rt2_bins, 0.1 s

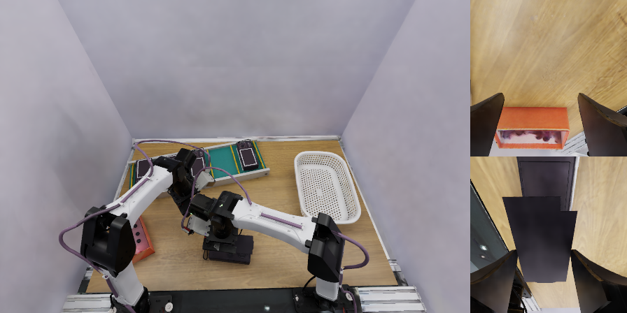R 167 1 132, -2 12 -99, 99 -16 -4, 62. L 321 174 115, 7 -14 -99, -86 -51 1, 86. Camera -66 -8 887, 62 -3 -78, -5 -100 -1

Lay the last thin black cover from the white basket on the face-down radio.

0 127 126 118 127 129 128 109 128 128 128 128 128 128 0
